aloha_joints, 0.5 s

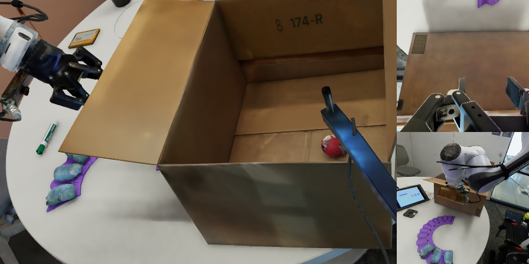R joints 43 24 -22 -105 -31 113 125, 592 105 273, 7 -62 -78, 100 8 3, 55. Camera -4 -561 871, 56 48 -67, 31 -88 -36
[0.749, 0.422, -0.378, -1.839, -0.546, 1.974, 2.173, 0.63]

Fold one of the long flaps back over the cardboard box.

[0.636, 0.157, -0.433, -1.876, -0.484, 1.915, 1.863, 0.62]
